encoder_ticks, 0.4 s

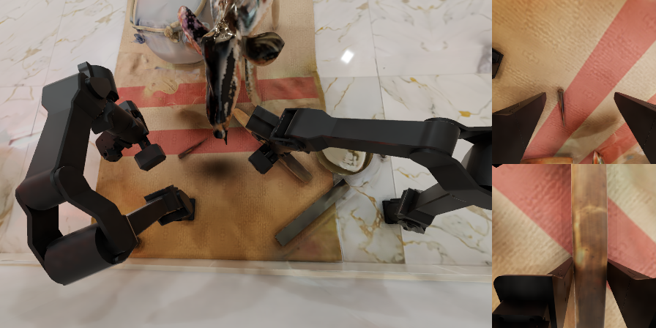R joints 63 110 71 -39 5 19, 190 35 19, 18 15 -97, 69 -73 1, 33. L joints 23 74 53 -70 0 -102, 180 380 96, -2 0 -100, 82 57 -2, 86. Camera 5 80 619, 22 7 -97, 1 -100 -6
2768,3294,2855,1609,2109,2264,33,2307,2895,2653,1253,2047,888,86

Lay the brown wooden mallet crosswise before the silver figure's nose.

2776,3261,2866,1562,2108,2233,0,2307,2895,2653,1253,2047,888,86
